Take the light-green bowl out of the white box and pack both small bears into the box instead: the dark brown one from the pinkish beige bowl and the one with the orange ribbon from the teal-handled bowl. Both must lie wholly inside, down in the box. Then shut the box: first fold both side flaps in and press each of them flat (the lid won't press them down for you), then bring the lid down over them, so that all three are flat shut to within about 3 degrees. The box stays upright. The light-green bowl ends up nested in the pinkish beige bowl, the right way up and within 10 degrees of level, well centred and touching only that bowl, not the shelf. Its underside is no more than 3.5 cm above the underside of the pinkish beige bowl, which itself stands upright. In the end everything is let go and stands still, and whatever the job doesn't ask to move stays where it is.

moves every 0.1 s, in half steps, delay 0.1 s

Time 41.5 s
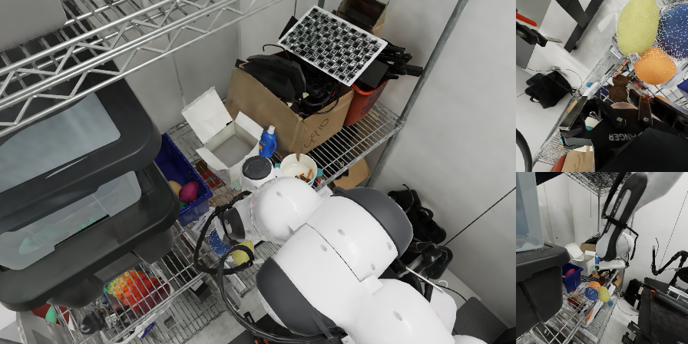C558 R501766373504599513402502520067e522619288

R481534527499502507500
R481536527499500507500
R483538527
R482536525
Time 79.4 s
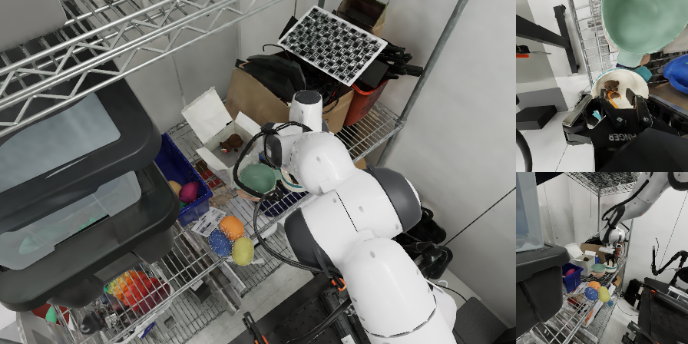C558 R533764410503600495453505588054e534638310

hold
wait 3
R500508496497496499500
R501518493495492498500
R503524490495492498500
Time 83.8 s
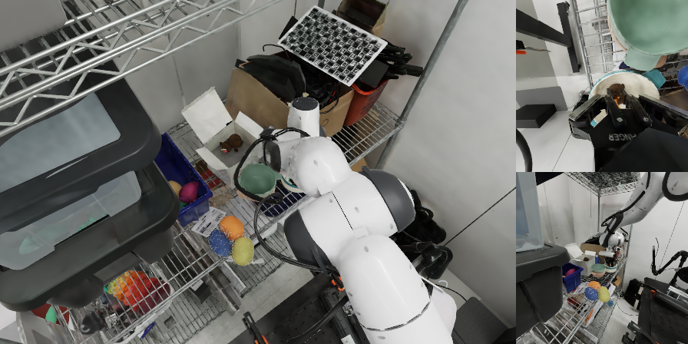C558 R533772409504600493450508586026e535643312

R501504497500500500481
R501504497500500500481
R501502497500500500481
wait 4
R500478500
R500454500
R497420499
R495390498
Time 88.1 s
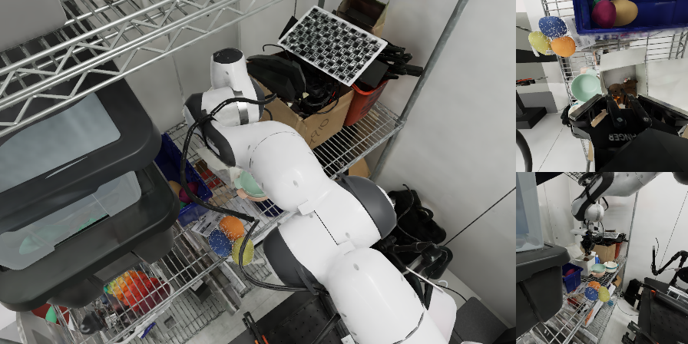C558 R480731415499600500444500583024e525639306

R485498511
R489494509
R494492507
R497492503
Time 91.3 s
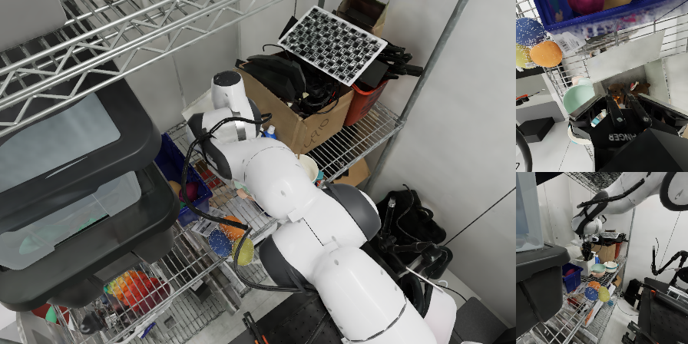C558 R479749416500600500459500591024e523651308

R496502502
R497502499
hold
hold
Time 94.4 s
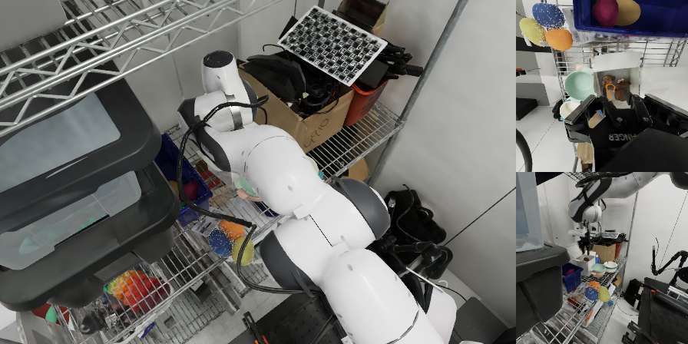C558 R477731417502600505433497574044e524641305

R490498491510448494508
R490498491511448495500
R490496491511448495508
R489496489513448495505
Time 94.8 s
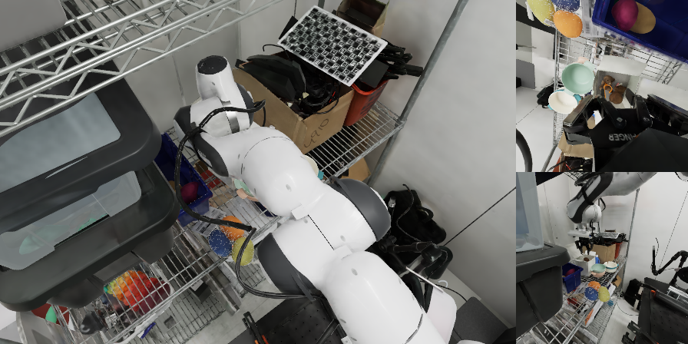C558 R475731416503599510415497553053e523638303

R489494489513448495508
R488494487513448495500
R488496487511448495507
R491496489511448495500
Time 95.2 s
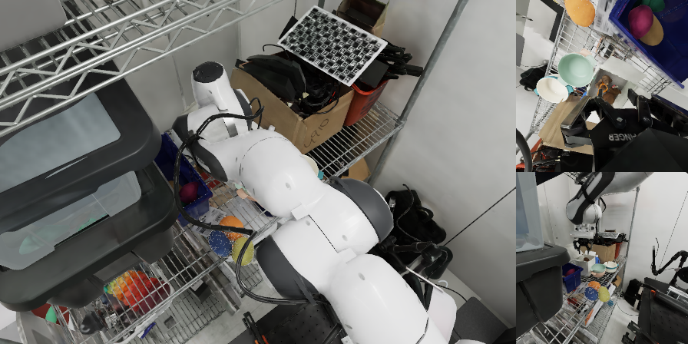C558 R472731415503599515404498528062e522634301

R492496490511448495507
R492494490513448495505
R492494490513448495508
R494494490511450495505
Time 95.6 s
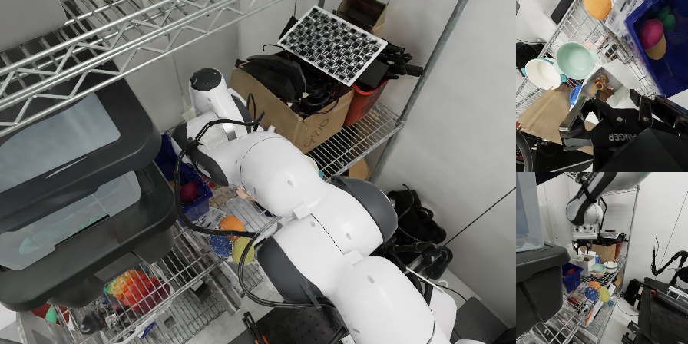C558 R470730414501598520400501501071e523631299

R494494490511450495507
R494494492511450495500
R496496495512448497507
R498498496512448497500
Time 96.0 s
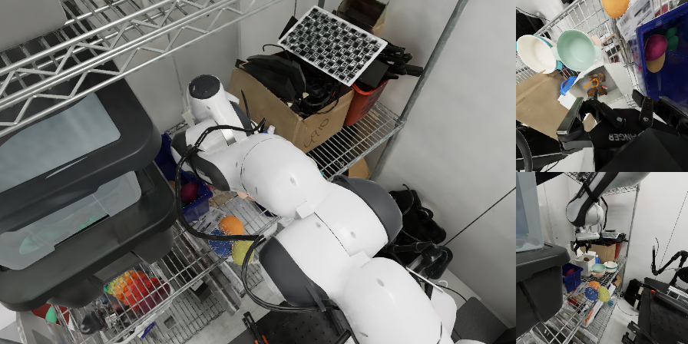C558 R468730412499597523403504477079e523628298

R501498497512448497509
R504500498512450497500
R501506497512450497505
R501514497511450495500
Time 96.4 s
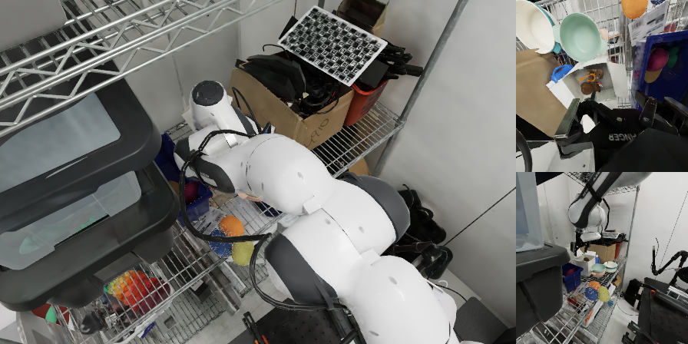C558 R465730411494596526414508449088e525625298

R504530498511454495500
R505542502512460497500
R509550507508474499500
R511550511507486501500
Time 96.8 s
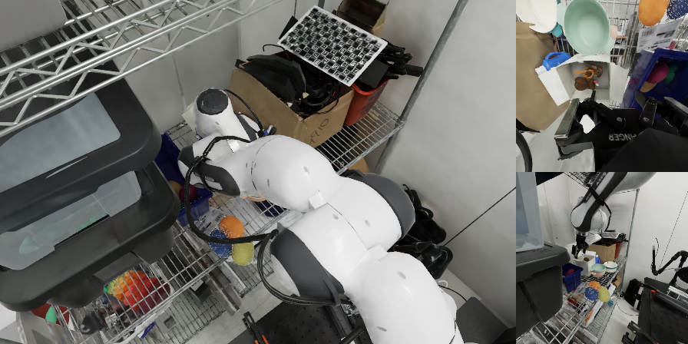C558 R464734409490596527429512430088e527625299

R511548515505496502500
R509536518505500502500
R508532518505502502500
R508528520507502501500
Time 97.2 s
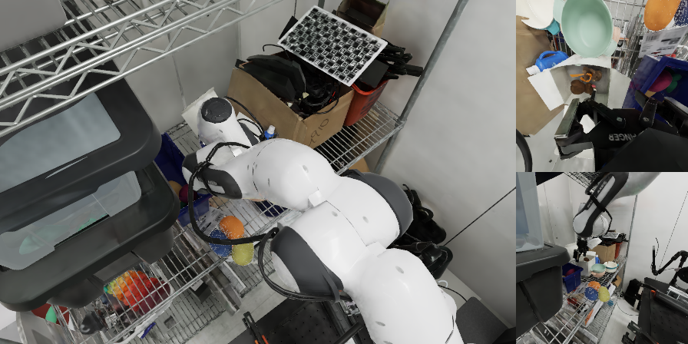C558 R465739408489596527433513427088e527627300

R507528521508502503500
R507530521506502504500
R508530520505502502500
R508530520505502502500
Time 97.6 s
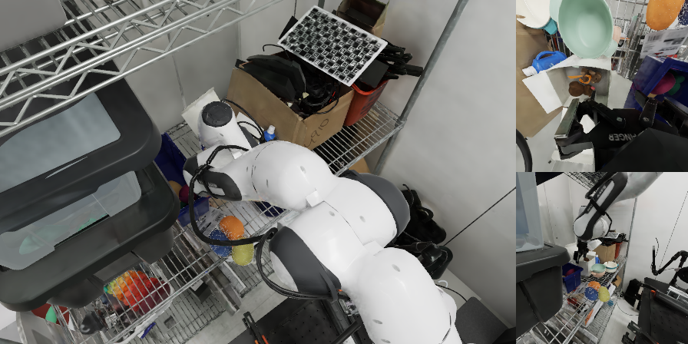C558 R465742408489596527433513427088e527628301

R507524523505502502500
R507518523505502502500
R505512524506502504500
R505510524506502504500
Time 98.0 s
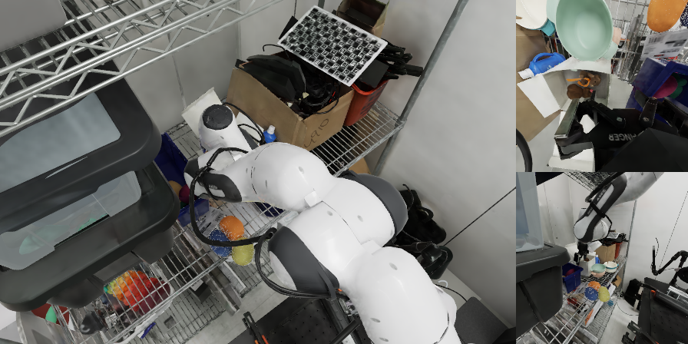C558 R465744408489596527433513427088e527629301

R505510524506502504500
R505510524505504502500
R506510519505502502500
R502508514
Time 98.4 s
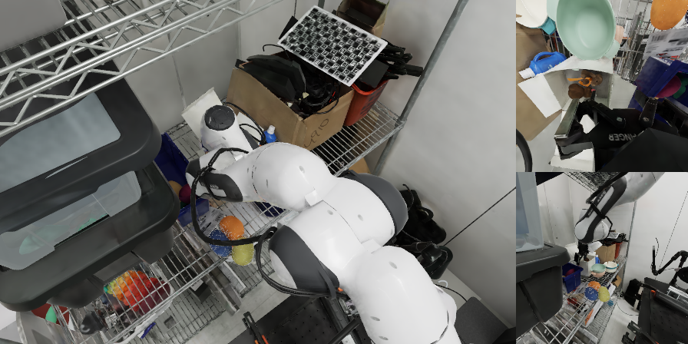C558 R466745409488595528433513427088e527630302

R500502511
R499500507
R498496505
R499496503
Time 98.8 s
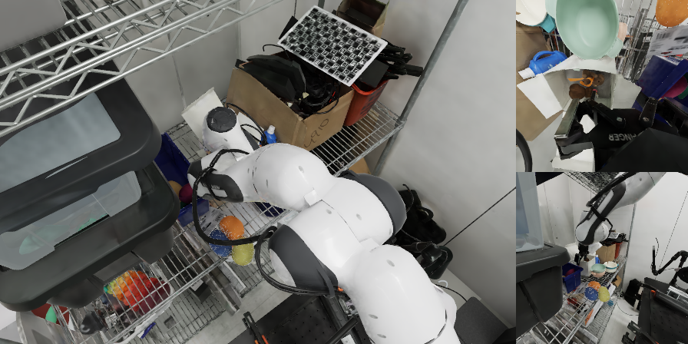C558 R466746411488595530432514428088e527631302

hold
hold
hold
hold
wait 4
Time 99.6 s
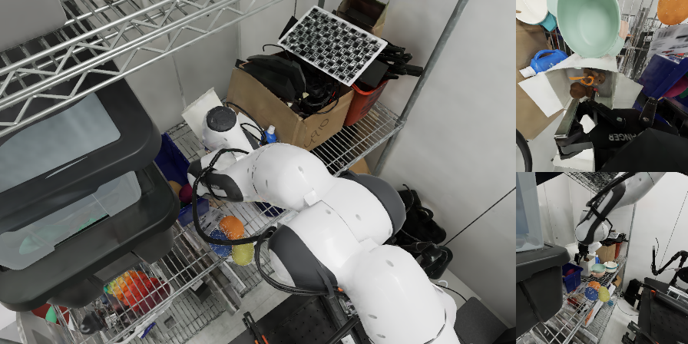C558 R466746411488595530432514428088e527631302

hold
hold
hold
R509496505
R517490515
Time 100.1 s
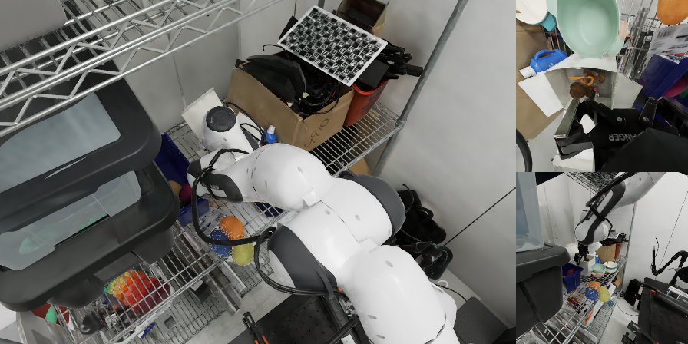C558 R466746411488595530432514428088e527631302

R518478518
R519464520
R522456521
R524448522
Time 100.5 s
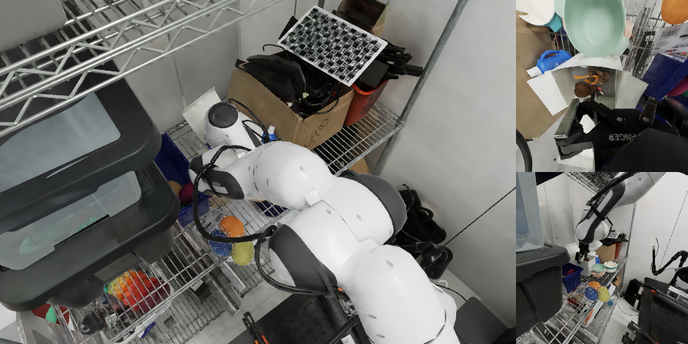C558 R468744413489595531431515429088e527631303

R533450528
R540452533
R546466537
R547480541
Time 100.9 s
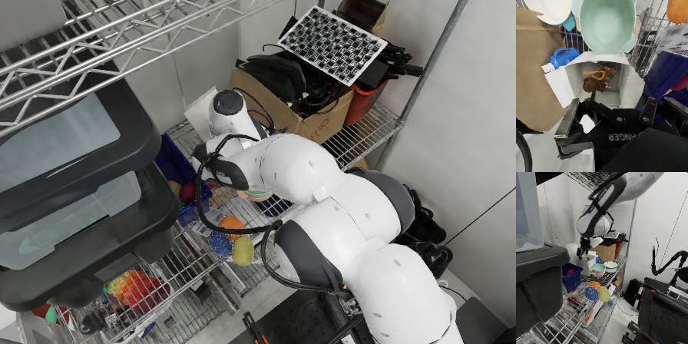C558 R471738417489594531431515429088e529629303

R541500537487498512500
R531516533480498519500
R520518527482498520500
R514524529487498516500
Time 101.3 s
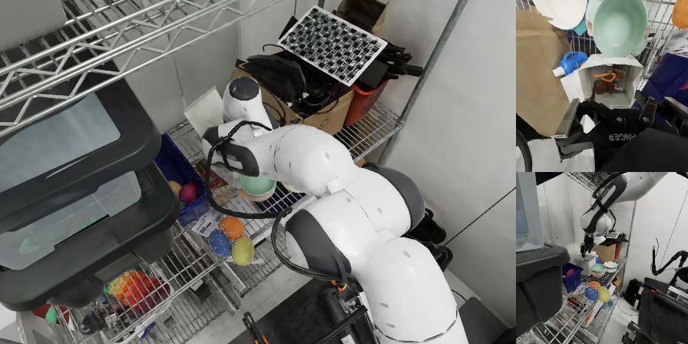C558 R479737422486596525430508429088e534630307

R505526524494496511500
R497526519495496509500
R495522515497496508500
R495520513498498505500
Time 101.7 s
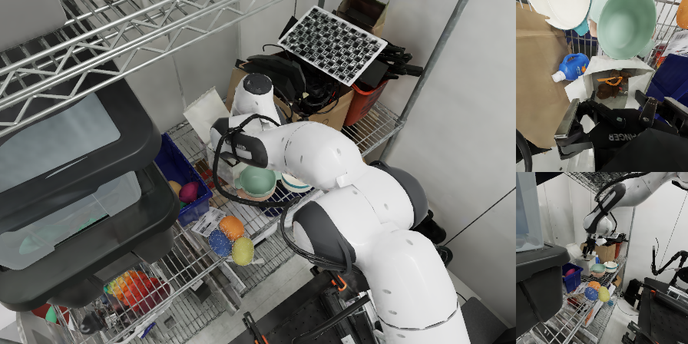C558 R481741425482596521430502428088e537634310

R498518512
R499524509
R501530508
R502532506
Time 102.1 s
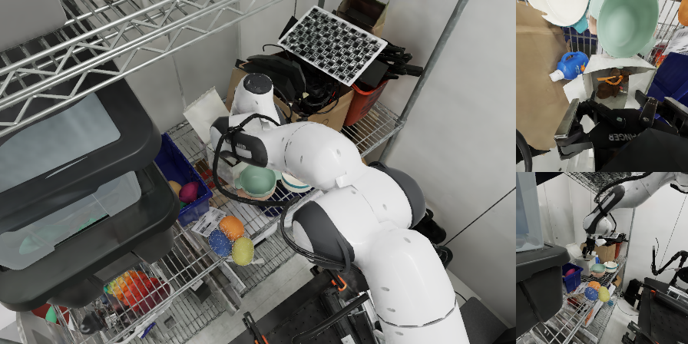C558 R480742426481596521431502428088e537636311

R502532506
R504532505
R504532505
R504532505
R504532505
R504532505
R505532502
R505532502
R506498504
R509464505
R524440521
